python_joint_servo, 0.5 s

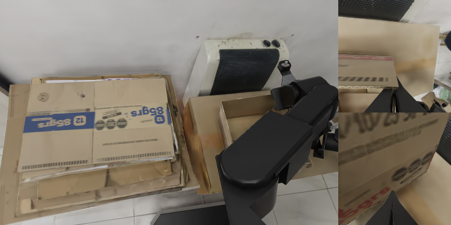R joints -18 40 28 -82 -36 41 32, 439 -206 132, 41 62 -67, 84 -54 2, 0. L joints 62 10 -71 53 88 54 -46, 550 -144 208, 27 -32 -91, 2 -94 34, 2. Camera 315 322 733, 38 -15 -92, -12 -99 11
right.servo_j([-0.317, 0.690, 0.486, -1.423, -0.634, 0.716, 0.567])
right.gripper.move(0.000)
left.servo_j([1.081, 0.174, -1.237, 0.929, 1.545, 0.946, -0.799])
left.gripper.move(0.002)

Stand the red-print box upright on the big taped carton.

right.servo_j([-0.306, 0.648, 0.494, -1.437, -0.610, 0.683, 0.582])
left.servo_j([1.088, 0.170, -1.234, 0.937, 1.548, 0.951, -0.795])
left.gripper.move(0.000)
